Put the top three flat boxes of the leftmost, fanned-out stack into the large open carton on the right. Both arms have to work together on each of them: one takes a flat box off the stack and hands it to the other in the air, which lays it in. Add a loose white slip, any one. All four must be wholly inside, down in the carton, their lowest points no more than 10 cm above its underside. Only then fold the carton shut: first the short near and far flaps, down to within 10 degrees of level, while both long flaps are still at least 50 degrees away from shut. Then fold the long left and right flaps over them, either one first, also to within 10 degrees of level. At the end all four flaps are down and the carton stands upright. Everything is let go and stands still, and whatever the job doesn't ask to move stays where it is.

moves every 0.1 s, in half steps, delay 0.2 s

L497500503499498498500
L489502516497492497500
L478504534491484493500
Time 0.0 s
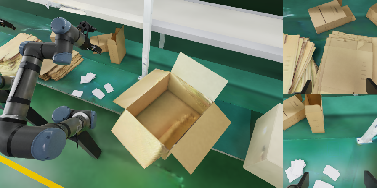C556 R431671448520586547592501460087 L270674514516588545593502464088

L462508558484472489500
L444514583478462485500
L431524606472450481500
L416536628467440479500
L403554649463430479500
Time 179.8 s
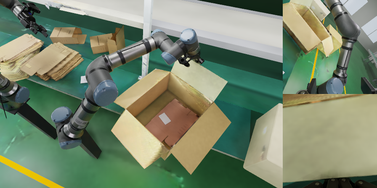C556 R591689441543585531441500580000 L352654466570532436476426437075

R464486463
R464486463
R468486466
R466488467
R466490467
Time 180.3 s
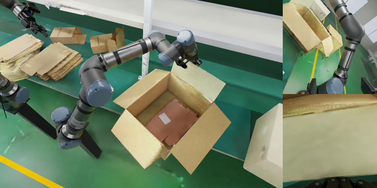C556 R586687437543585531441500580000 L352654466570532436476426437075

R465492465
R463494464
R463494464
R463496464
R466496467
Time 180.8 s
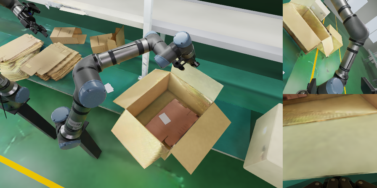C556 R581686432543585531441500580000 L352654466570532436476426437075

R466498467
R466502467
R465504465
R465508465
R464508463
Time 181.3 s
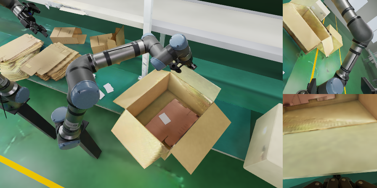C556 R577686427543585531441500580000 L352654466570532436476426437075

R463510464
R467508469
R467512469
R469514470
R469518468
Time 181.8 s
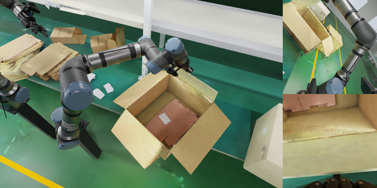C556 R572688423543585531441500580000 L352654466570532436476426437075

R469520468
R467522469
R467524469
R470520472
R473524473
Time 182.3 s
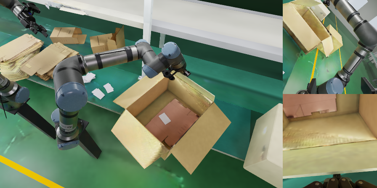C556 R567691418543585531441500580000 L352654466570532436476426437075

R474528474
R474532476
R474534476
R474536476
R474536476
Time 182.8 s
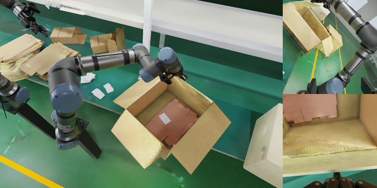C556 R564695415543585531441500580000 L352654466570532436476426437075

R478532479
R480534480
R484538483
R485540485501500497500
R485544487
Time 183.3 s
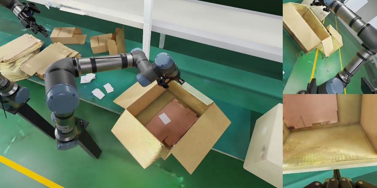C556 R560701411543585531441500580000 L352654466570532436476426437075

R485546487
R485546487
R488540488
R489540490502500499500
R489542490
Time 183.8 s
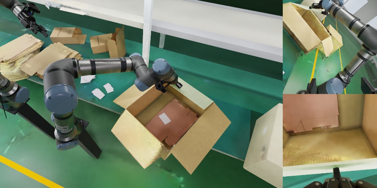C556 R559708410544584532441501580000 L352654466570532436476426437075

R490544491504500498500
R490546491
R490550491
R489550490501500497500
R492546491
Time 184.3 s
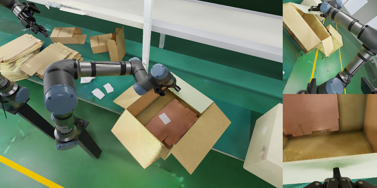C556 R557714409544583533441500580000 L352654466570532436476426437075

R492534492
R495524493
R484480474502500499500
R474438455
R456412423506500498500
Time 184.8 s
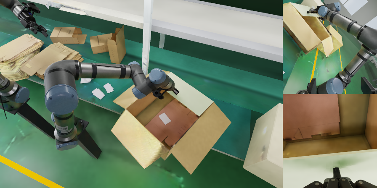C556 R557718408545583533441500580000 L352654466570532436476426437075

R442396397507502497500
R431392377509502496500
R443420398507502497500
R439422394507502497500
R434420389507500497500
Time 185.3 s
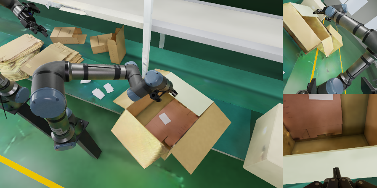C556 R550704395547581535441499581000 L352654466570532436476426437075

R429414376509500496500
R422406366509500496500
R439426395507500497500
R436424393507502497500
R435422391507502497500
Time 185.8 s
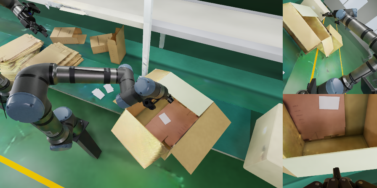C556 R541692377548579539441497581000 L352654466570532436476426437075

R430412378507502497500
R425404367509502496500
R439422395507500497500
R439420394507500497500
R435418391507500497500
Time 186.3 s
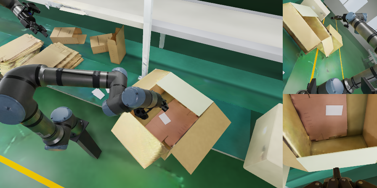C556 R530679358550576541442494581000 L352654466570532436476426437075

R430410378509502496500
R423402368509502496500
R439422395507502497500
R439420394507502497500
R435418391508500494500
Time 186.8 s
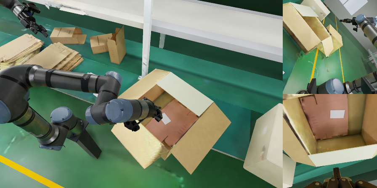C556 R522668343551574544442492581000 L352654466570532436476426437075

R430410378508500494500
R443428403507500495500
R459448431
R474470461
R487484480
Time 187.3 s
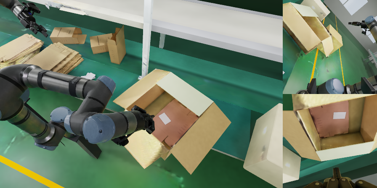C556 R513656327553571546442491581000 L352654466570532436476426437075

R493492490
R496496495
hold
hold
hold
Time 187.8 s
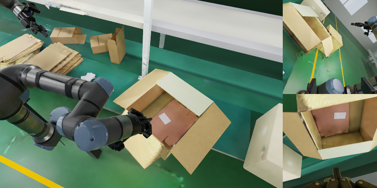C556 R511654324553570547442490581000 L352654466570532436476426437075

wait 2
R504508498
R513526485502502499500
R527556467503502497500
R541594443506504493500
R548634420507504491500
R550670400507504486500
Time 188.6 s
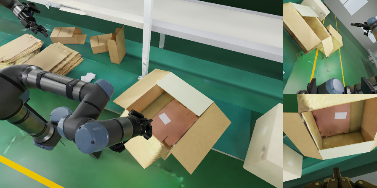C556 R513658322554570547442490581000 L352654466570532436476426437075

R541704384508506483500
R527730375509506481500
R512684401508506483500
R492696401508506483500
R472706405507508482500
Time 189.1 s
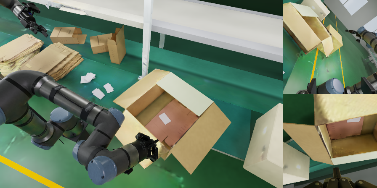C556 R520685306561563548444491582000 L352654466570532436476426437075

R448726405506508480500
R453682427505506482500
R433686435505508481500
R415682445505508481500
R398684455504508479500
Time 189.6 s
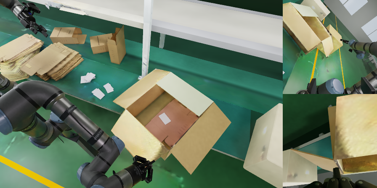C556 R514717292569554548446494584000 L352654466570532436476426437075

R385678465504508479500
R382660479504508479500
R389634491503508481500
R404604500502506484500
R427574503502504488500
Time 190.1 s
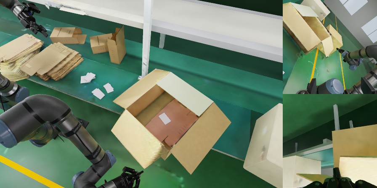C556 R500740287576546546449498586000 L352654466570532436476426437075

R451546504501504493500
R471528504
R486514502
R492508501
R496506500
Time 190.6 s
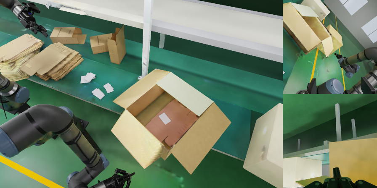C556 R491749287579542544451500587000 L352654466570532436476426437075

R498504501
hold
hold
hold
hold
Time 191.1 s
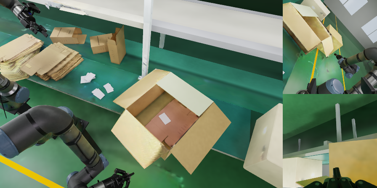C556 R491749287579542544451499587000 L352654466570532436476426437075

hold
R508504508
R515508515
R523514523
R529518527
R531520530
R533520531
R533520531
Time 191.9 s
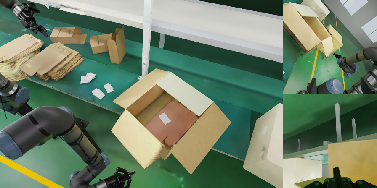C556 R494751290579542544451499587000 L352654466570532436476426437075

R534520533
R526516526
R526506526
R526494526
R527486527
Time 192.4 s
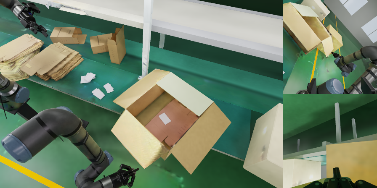C556 R498754294579542544451499587000 L352654466570532436476426437075

R526484526
R526480526
R527476527
R530474528
R526476526
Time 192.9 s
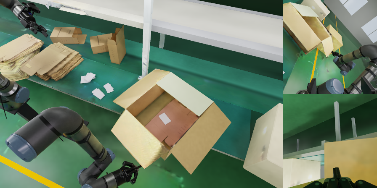C556 R502752298579542544451499587000 L352654466570532436476426437075

R507446512
R488416498
R474388491
R467366488498498501500
R468354492
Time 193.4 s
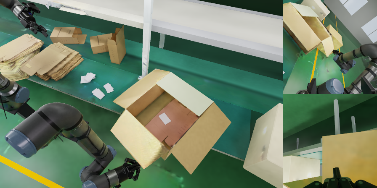C556 R504745300579542544451499587000 L352654466570532436476426437075

R471348499497500503500
R483344512495500504500
R492344523494500507500
R506348539493500509500
R516350552493500509500
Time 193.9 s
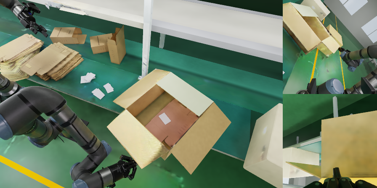C556 R500723300578544544451499587000 L352654466570532436476426437075

R529360566491500510500
R541368578493500509500
R552382591492500512500
R562394597492500512500
R557420586494500511500
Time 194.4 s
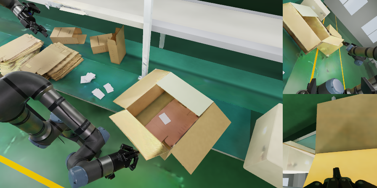C556 R503703309576550542451500587000 L352654466570532436476426437075

R549444573495500509500
R541462559494500507500
R535476550496500506500
R532482545496500506500
R532484543496500506500
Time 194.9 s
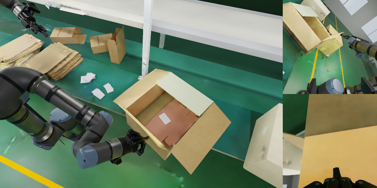C556 R511693320573555541451499587000 L352654466570532436476426437075

R526488535
R526490535495500504500
R526492535
R529494536495500504500
R529496537496500506500
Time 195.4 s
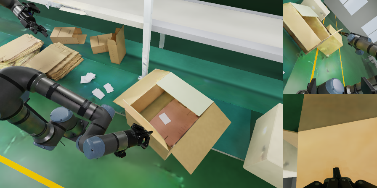C556 R515692326571558540451500587000 L352654466570532436476426437075

R530496539496500506500
R530496539496500506500
R525496533496500506500
R524504531496500506500
R523512529496500506500
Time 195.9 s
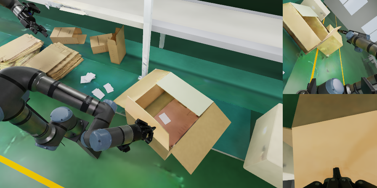C556 R520692332569561539451500587000 L352654466570532436476426437075

R523520529496500506500
R523526529496500506500
R523528529494500507500
R526528530494500507500
R522524525496500506500
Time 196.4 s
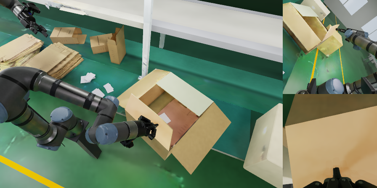C556 R523695336567564538451500587000 L352654466570532436476426437075

R521526524496500506500
R521526524496500506500
R521528524496500506500
R522530525496500506500
R523532527494500507500
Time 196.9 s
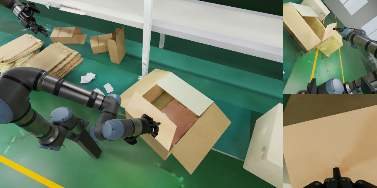C556 R526699340565567536451500587000 L352654466570532436476426437075

R523532527495500509500
R518528523496500506500
R518528523496500506500
R518530523496500506500
R521530524496500506500
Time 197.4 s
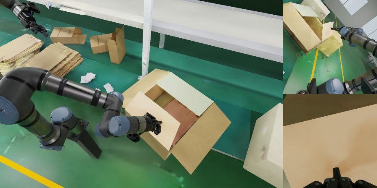C556 R529705344562571534451500587000 L352654466570532436476426437075

R522532525496500506500
R523532527494500507500
R523532527495498509500
R521526524496498506500
R521528524496500506500
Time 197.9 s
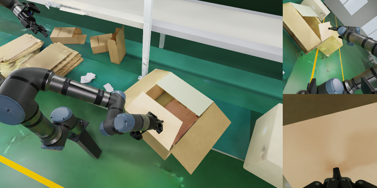C556 R532709347559573533451500587000 L352654466570532436476426437075

R521528524496500506500
R521530524496500506500
R522532525496500506500
R522532525494500507500
R523534527495500509500
